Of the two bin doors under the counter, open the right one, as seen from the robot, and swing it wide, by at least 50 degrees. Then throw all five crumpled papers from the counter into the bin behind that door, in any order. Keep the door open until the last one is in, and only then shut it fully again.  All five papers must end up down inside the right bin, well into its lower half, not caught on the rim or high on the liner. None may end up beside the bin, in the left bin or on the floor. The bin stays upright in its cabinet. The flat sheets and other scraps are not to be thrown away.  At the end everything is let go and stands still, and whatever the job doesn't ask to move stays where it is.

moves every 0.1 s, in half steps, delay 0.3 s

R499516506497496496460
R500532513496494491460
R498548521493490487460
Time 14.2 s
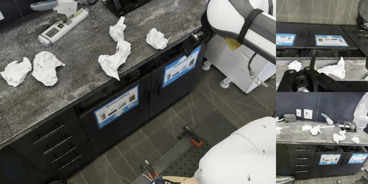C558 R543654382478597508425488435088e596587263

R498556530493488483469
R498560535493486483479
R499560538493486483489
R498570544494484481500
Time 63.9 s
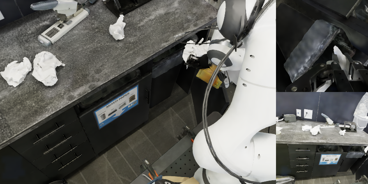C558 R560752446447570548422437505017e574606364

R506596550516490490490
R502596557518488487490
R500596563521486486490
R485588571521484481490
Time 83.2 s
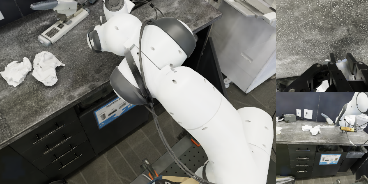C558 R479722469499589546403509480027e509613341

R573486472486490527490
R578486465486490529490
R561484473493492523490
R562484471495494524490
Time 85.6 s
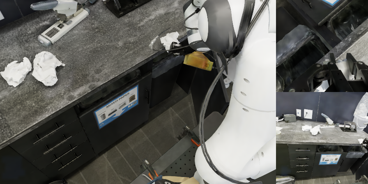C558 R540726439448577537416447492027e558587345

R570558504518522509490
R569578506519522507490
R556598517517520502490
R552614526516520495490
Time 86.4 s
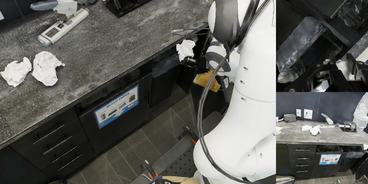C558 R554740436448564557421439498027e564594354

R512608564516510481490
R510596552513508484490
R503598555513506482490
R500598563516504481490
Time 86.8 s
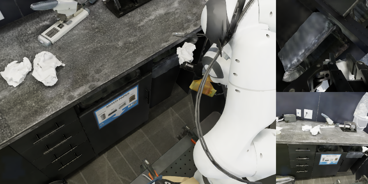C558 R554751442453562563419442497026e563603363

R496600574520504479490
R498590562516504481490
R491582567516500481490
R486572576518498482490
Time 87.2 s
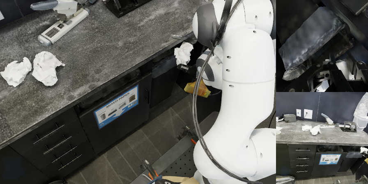C558 R552760449457559568415447493026e560612369

R482566589522496480490
R489556571517498484490
R485554571516498486490
R482550576517498488490
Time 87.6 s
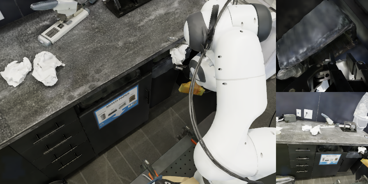C558 R548767458459556572413453486026e557621374

R476546587519498489490
R483542574516498490490
R478544574515500492490
R476546580516500495490
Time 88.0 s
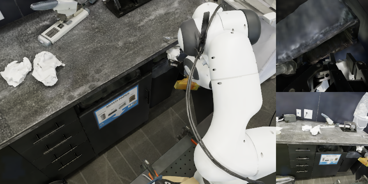C558 R543769468458551575412457479026e554629376

R471546588518500496490e510594521
R479546572513500496490e516584517
R481546573513502497490
R488546572513504497490
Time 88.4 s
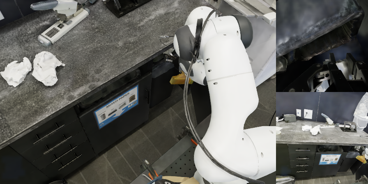C558 R538770477455546577413459474026e552635378

R493544572513504497490
R493546566510506498490
R504546549506506496490e531574509
R508546542504508497490e534570508
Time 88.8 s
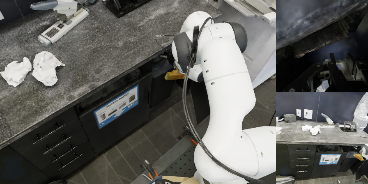C558 R530771488452539578414460467026e552644379

R512542538504508497490
R516538535502506496490
R516538530503506495490
R512540526501504494490
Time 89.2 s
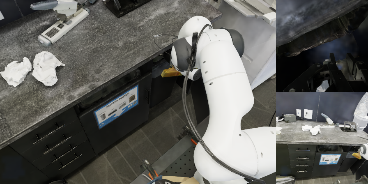C558 R526772494451535580415460465026e553650380

R511540523500504496490
R512540522500504496490e526554502
R512540520500506496490e529552501
R519538516497506496490
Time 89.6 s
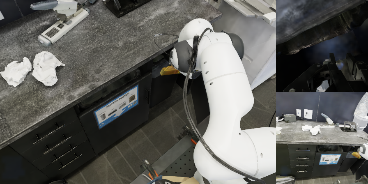C558 R525772497450532580416460464026e554654380

R525538513498508495490
R527536509498508495540
R524536505498506495540
R523536503496506494540
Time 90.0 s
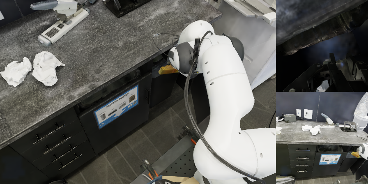C558 R524772499449531580416460463026e556657380

R523536503496506494540
R521530502498506495540
R514520503499504497534
R507510504501502498525
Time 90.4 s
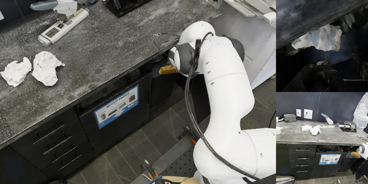C558 R525774499451533581415461464054e557659380

R501502503500502500516
R497496501500500500506
R496496500
R498496499
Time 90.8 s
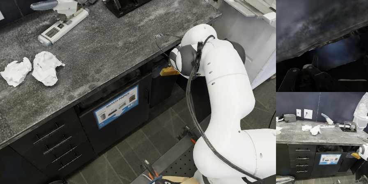C558 R527777500453533582414462466088e558661380

hold
R499498497
R499498497
R499498497
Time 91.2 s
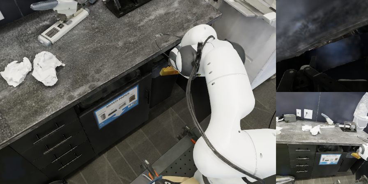C558 R527777500453533582414462466088e558661380

R499498497
R499498497
R499498497
R499498497
R499498497
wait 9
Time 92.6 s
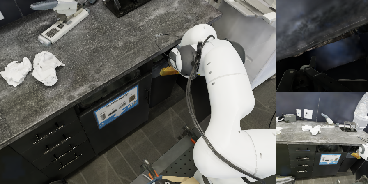C558 R527777500452533581414462465088e558661380

hold
R504498484497498501500
R508496466494494499500
R511492452492492498500
R511488443490488497500
R509482437492486498500
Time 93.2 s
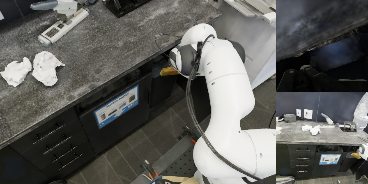C558 R527777499453535581414462466088e558659380

R508480435492486498500
R508476421489482499500
R508472408487480498500
R507470411489480499500
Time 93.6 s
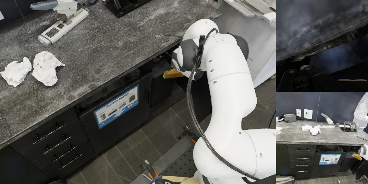C558 R530777491451541577414462465088e558652380

R505464406487480498500
R500460402487478498500
R499458396486478497500
R497462418489482499500
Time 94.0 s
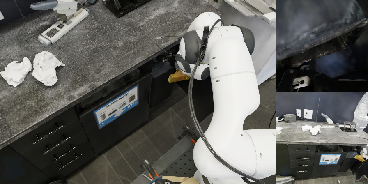C558 R532776480447549569415463462088e559642380

R492458418487482498500
R487456415486480497500
R485454405484476496500
R487462424487480495500
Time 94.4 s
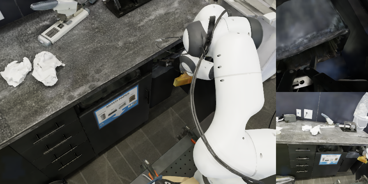C558 R533772468444555562417463458088e560632378

R474446413482478491500
R462432398479474485500
R439410391476470481500
R423392391474468480500
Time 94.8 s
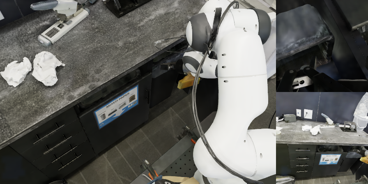C558 R533767456440561552420461454088e559621373

R405382400475470478500
R398380406477472479500
R387388414479474480500
R384396419480474481500
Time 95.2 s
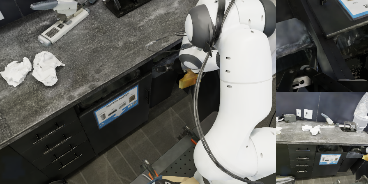C558 R525755441441573535423462449088e554607365

R380404428482476482500
R378410436484478483500
R388426448488482485500
R400438458490484488500
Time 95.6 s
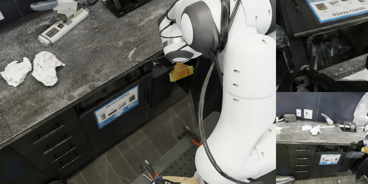C558 R508739430445581519426463444088e548594352

R410450466492486489500
R439466478495488493500
R437470482496490491500
R432470484496490491500
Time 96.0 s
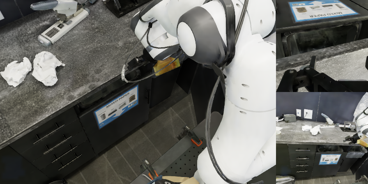C558 R492728422449586509428463441088e544588343

R420466482496488491500
R429470489498490495500
R424470491498490495500
R421472492499492493500
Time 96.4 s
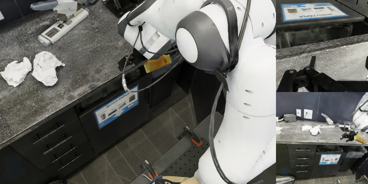C558 R483724418452588505428464440088e542586339

R411470491499492493500
R422476494498492495500
R419478493500494496500
R418480494501494494500
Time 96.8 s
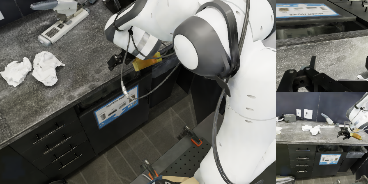C558 R475720416454589503429465439088e540585336

R407480493501494494500
R421484496503494495500
R415488495503496495500
R413492499503496495500
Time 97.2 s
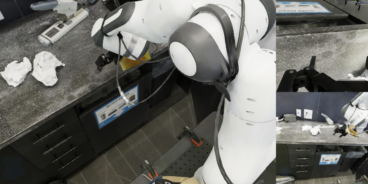C558 R462715412457590502428467439088e537585333

R403494498505498494500
R418500503505498494500
R411504502505498494500
R409506503507500495500
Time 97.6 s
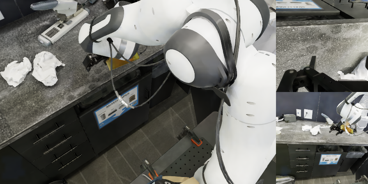C558 R452711409458591502428468439088e534586331

R398506502508500493500
R412508505507498495500
R409510503509500496500
R408510505509500496500
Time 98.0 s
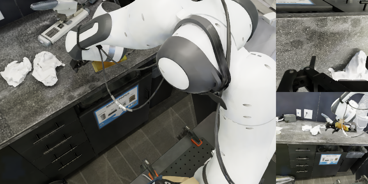C558 R442709407459591504426470439088e530587330

R407510507510502494500
R418510508509500496500
R427512508509500496500
R436516510509500496500
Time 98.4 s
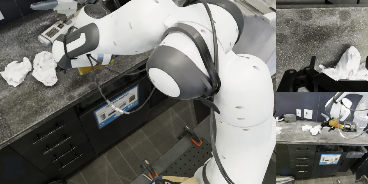C558 R430708404461592507425473440088e525589328

R443516511507500495500
R447514511507498495500
R452514511506498496500
R456514511506498496500
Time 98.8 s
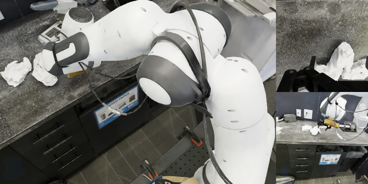C558 R422708403462592510423475441088e520592327

R461516511506498496500
R461516510506496496500
R461516510506496496500
R466516510506496496500
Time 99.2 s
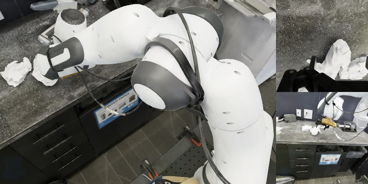C558 R418707402462592512422475442088e518593326

R470516512504496496500
R476516512504496496500
R478516512504496496500
R481516511504496496500
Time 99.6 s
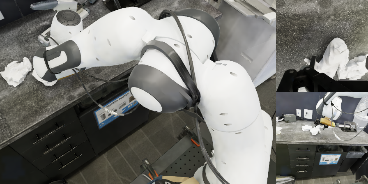C558 R415707402462592513422476442088e516594326

R482516509504496497500
R483514507
R487512507
R493506505
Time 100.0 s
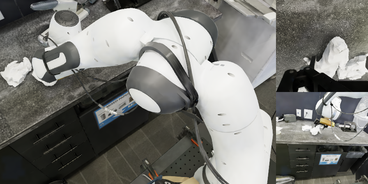C558 R414708402463592514422477441088e515595326

hold
hold
R504494497
R504496497
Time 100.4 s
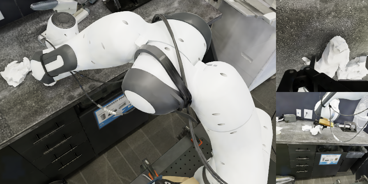C558 R412710404464592514423479440088e513597326

R506496496
R506496496
R506496496
R506496496
R504496496
R504498496
R504498493
R504500493
R504500493
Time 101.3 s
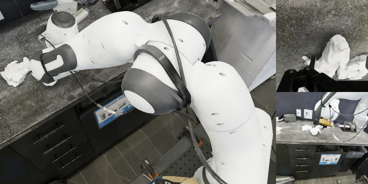C558 R412709404463592515423478440088e513597327

R503500495
hold
hold
hold
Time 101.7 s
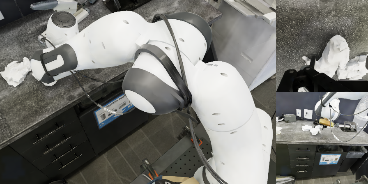C558 R413709403463592514423478440088e514597326

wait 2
R487528504
R476556508
R475556510
R464574518
R452584528
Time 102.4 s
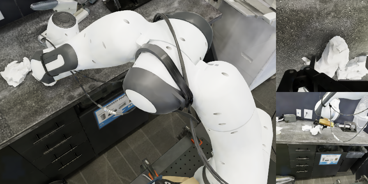C558 R413711403464592513423478441088e513598327

R449580530
R448578532504500504500
R450572533506500505500
R456550529506500505500
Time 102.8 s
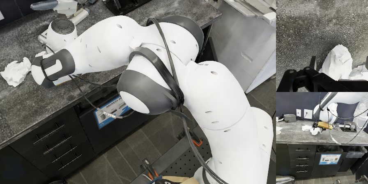C558 R411720402466593511422479441088e510602329

R462532526506500505500
R469516522506500505500
R474508520506500505500
R478506518506500505460e493518510
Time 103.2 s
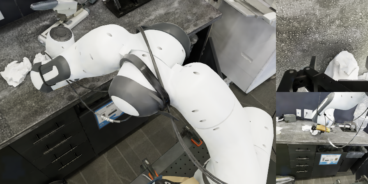C558 R408728404466593512422479441088e506608331

R480508517504500504460e493518510
R484510514504500504460
R490510511504500502460
R493506505502498501460
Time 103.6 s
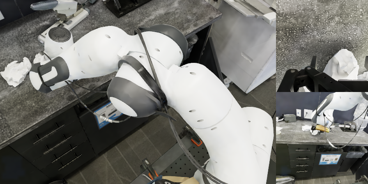C558 R406728405465593512422479441080e505610331

R496502500502498501460
R498496499500498500460
R501496498500500500463
R503496499500500500469
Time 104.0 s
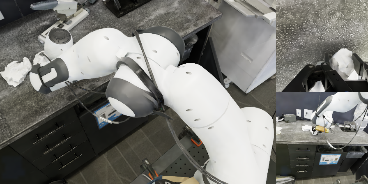C558 R405730406464592514422479441037e504612332

R504498497500500500470
R504498497500500500470
R504498497500500500470
R504498497
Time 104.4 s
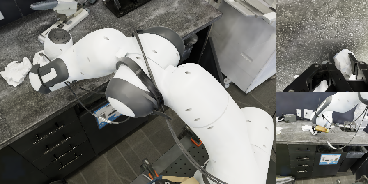C558 R404729407463592514422478441030e504611332

R504498497
R504498497
R505498498
R505498498
R505498498
R504474497
R504448497
R504424497
R507412495
R513436493496500494490
R516464490496500494490
R516488490497502492490
R513504491497502492490
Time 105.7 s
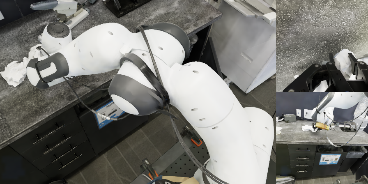C558 R403718407461591515424477440030e506608332

R511508492497502492490
R510506494497502492490
R506502496498502495490
hold
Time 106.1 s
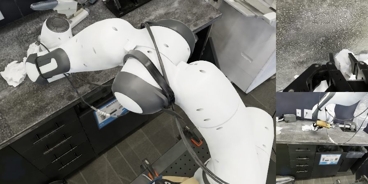C558 R404716407461591514424477439030e508605331

hold
hold
hold
R497498501
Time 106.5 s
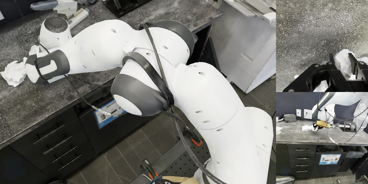C558 R405717406464592514423479440030e507605330

R497498501
R496498500
hold
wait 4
R517498502496502504490
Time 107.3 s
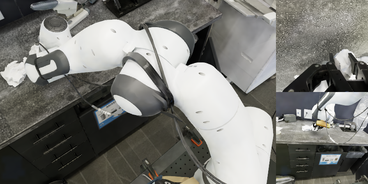C558 R405716406464592514423479440030e508605330

R534496504492502507490
R550494503488502510490
R562490502487502513490
R570486499486502515490
R576482496487500518490
R588482495487502521490
R597484495489504521490
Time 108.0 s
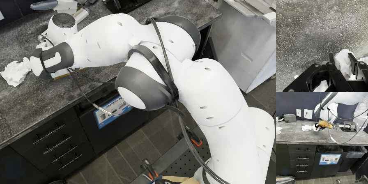C558 R410717408462592510422474443030e511603332

R606484500489506521490
R589486498494504517490
R590488499496506516490
R591490497498508517490
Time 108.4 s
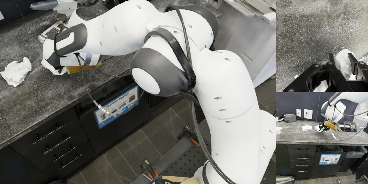C558 R421715409454589503424462448030e519598336

R598494496497510519490
R586496499499508515490
R591498501502510514490
R594498500502512514490
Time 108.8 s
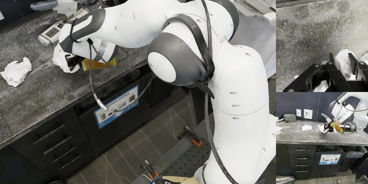C558 R434713410446584500426452453030e529592338

R604500499504514515490
R589500498504510511490
R593500498504512511490
R594502496505514512490
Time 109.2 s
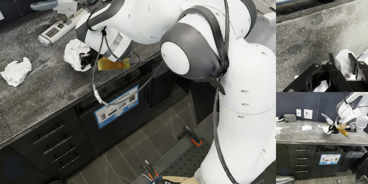C558 R446714412440580502427446458030e535589338

R603504496506516514490
R588504495505514512490
R591506497506516510490
R595506499509518509490
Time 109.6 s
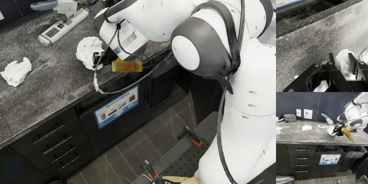C558 R458714413435576507428442463030e540586338

R604510499511520510490
R589510496510516507490
R595512499511520505490
R598514500512522506490
